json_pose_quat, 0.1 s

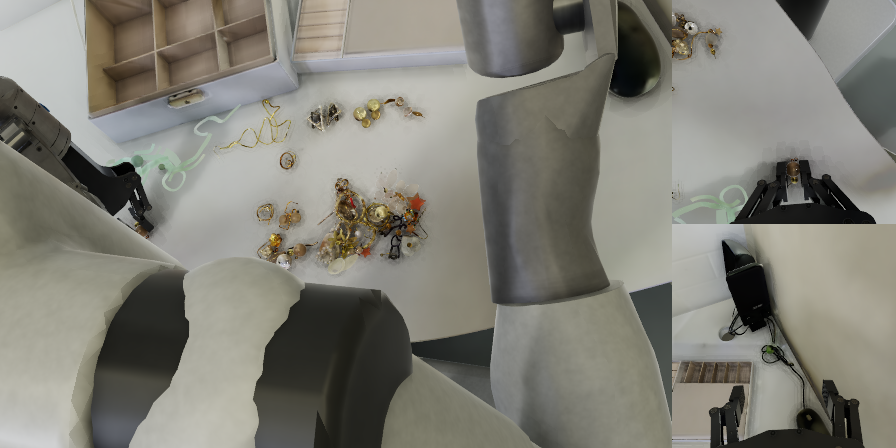R 474 -230 235, 83 11 -55, 14 -99 1, 72. L 220 189 17, -20 -23 -95, -76 65 0, 13. Camera -35 -363 813, 31 36 -88, 19 -93 -31
{"right": {"position": [0.474, -0.230, 0.235], "rotation": [0.029, -0.878, -0.064, -0.473], "gripper": 0.072}, "left": {"position": [0.220, 0.189, 0.017], "rotation": [0.141, 0.411, -0.898, 0.065], "gripper": 0.013}}

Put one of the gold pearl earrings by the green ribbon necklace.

{"left": {"position": [0.220, 0.188, 0.015], "gripper": 0.028}}
